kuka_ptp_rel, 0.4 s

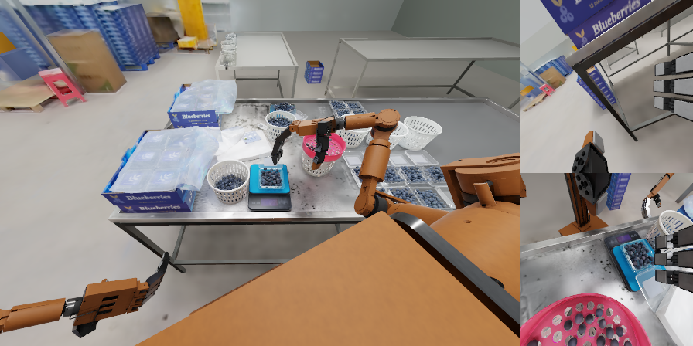R joints 128 -73 -50 -80 65 107 -42, 444 -395 191, -61 8 -79, -79 3 61, 112, tips -130 -32 146, -223 -159 111, -198 -190 107, -171 -216 95. L joints -86 -76 -117 91 -59 -115 0, 451 383 -80, 91 30 -27, 31 -95 0, 121, tips -132 38 143, -216 178 107, -192 209 104, -161 233 93. Torso joints 627. Base. Head -26 49. Camera 81 -24 676, 60 -29 -75, -43 -90 0

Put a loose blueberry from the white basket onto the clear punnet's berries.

R: PTP_REL {A1 -2.52, A2 0.13, A3 0.79, A4 2.20, A5 0.37, A6 -1.18, A7 -4.33}
R: GRIP(111.8)
